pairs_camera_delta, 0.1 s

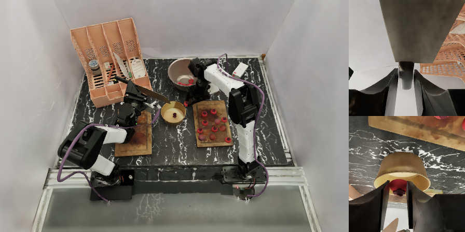R 80 -71 1035, -11 52 85, 33 82 -47, 26. L -201 -144 933, 12 -89 44, -30 39 87, 22. Camera 971, -1 -48 -88

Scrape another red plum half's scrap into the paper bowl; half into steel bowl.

R: position x=-36 y=+1 z=-13 rotation rx=-1.5 ry=-2.1 rz=+4.1 grip=-2 | L: position x=+0 y=+0 z=+0 rotation rx=-0.1 ry=+0.0 rz=+0.1 grip=-22
